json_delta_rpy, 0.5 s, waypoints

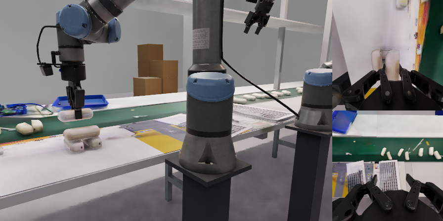R 376 -359 415, 45 0 -89, 2 -100 1, 87. L 381 534 102, 0 0 -100, 100 -2 0, 39. Camera -425 738 275, 80 -56 -20, -58 -82 0

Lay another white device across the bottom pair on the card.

{"right": {"position": {"x": 154.2, "y": 42.3, "z": -107.2}, "rotation": {"roll": 0.1, "pitch": -0.2, "yaw": -8.6}}, "left": {"position": {"x": -4.1, "y": -0.7, "z": -0.6}, "rotation": {"roll": 0.0, "pitch": 0.0, "yaw": 1.4}, "grip": 0.00}}
